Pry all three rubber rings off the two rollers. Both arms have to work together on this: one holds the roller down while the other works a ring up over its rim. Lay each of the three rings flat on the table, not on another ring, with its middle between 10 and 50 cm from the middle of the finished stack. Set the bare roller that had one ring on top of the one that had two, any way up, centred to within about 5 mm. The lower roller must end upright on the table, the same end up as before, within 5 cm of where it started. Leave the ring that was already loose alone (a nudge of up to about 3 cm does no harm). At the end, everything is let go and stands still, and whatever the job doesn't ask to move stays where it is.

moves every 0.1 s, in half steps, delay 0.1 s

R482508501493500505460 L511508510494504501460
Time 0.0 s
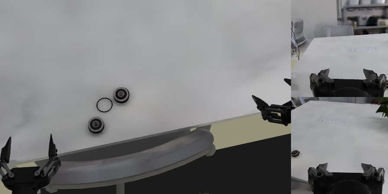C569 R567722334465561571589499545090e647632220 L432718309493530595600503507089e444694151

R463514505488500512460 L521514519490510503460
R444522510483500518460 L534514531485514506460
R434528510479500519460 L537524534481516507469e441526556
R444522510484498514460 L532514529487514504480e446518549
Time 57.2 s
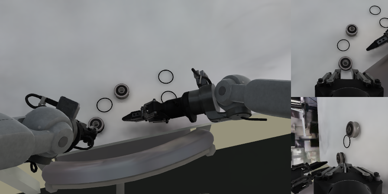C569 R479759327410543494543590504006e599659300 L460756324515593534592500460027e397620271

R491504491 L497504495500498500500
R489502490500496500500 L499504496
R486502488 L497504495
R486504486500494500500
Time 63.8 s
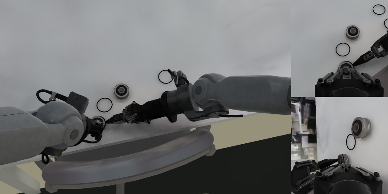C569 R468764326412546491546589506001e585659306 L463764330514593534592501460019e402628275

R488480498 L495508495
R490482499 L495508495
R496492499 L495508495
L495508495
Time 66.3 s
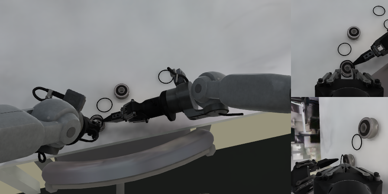C569 R467760326411544491544590506001e586658306 L462760328513594533592501460026e400624274

R496496499 L506472499e486490488
R498494502 L502478498e486494488
R498492502 L501482496
R498492502 L499484494
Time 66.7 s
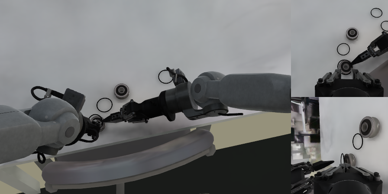C569 R466759326411544490544590506001e587657306 L462756327513593533592501461026e399623272

R500494502 L498488498
R500490502 L500492500
R500486502 L498492498
R499486504 L498494500
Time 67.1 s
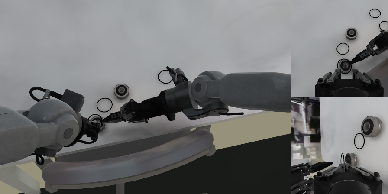C569 R466757326411544490544590506001e587656306 L462754326513593533592501460026e398621271

R499492504 L498496502
hold
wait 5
R522498503
R543496508
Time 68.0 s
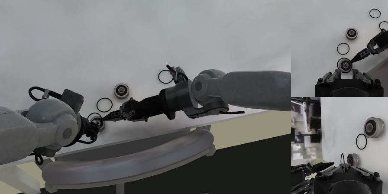C569 R467756326410543491543590506001e589655306 L462754326513593533592501460026e397621271

R565498512
R575500513
R575500513
R575502513 L505516507
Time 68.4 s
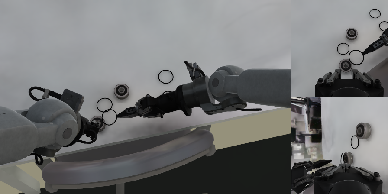C569 R480755328410543490543590506001e595653304 L462754326513593533592501460026e398622271

R579504516 L508530515
R579506516 L511538520
R578508518 L508530515
R577510515e515486496 L504524511
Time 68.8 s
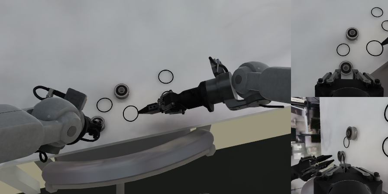C569 R494755331410543490543590506001e601650302 L463759329513593533592501460026e400625273

R575512515e510488497 L503520507
R577514513 L503516505e500520500
R577514515 L504512503e496518497
R577518515 L502510500
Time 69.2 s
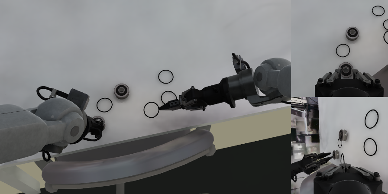C569 R508755334410543491542590506001e604649301 L464762330514593533592501460026e401628274

R575524509 L498510502
R575528509e494510501 L498510502
R574530509498502498499e488512502 L500508502
R564536505 L502508500
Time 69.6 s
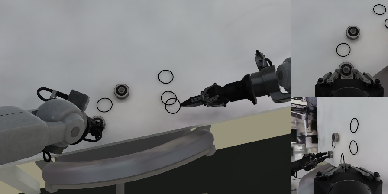C569 R523759337410543491542590506001e604651300 L463764330513593533592501461026e401630274

R554538504 L502510498
R536536499 L504508499500500498482
R519532495 L502506498500500500482
R505520493498498500514 L501506496500500500488
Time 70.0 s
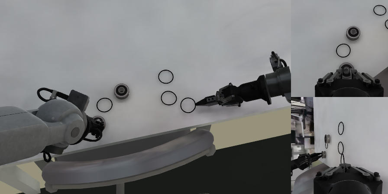C569 R530764339410543492543590506001e602655299 L463764331514593534592501461019e401630274

R501512492498498500513 L501506496500500500491
R501506494498500500510 L501506494500500500491
R499504494 L499506494498500500491
R499504494 L499506494
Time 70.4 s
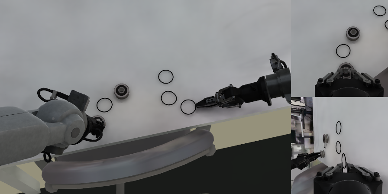C569 R531765338410543492543590505012e602657299 L464764331514593534592501461019e401630274

R501502496 L499506496
L499506496
R508500501 L499506494
R516498502 L499506494
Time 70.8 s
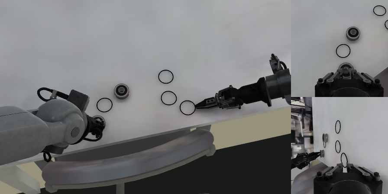C569 R531765338410543491542590505012e602657299 L464764331514593534592501460019e401630274

R518492501e499486506 L499494496
R516482500e505474507 L499482496
R525460506 L504468501500508500490
R539442512 L508458515502518500490
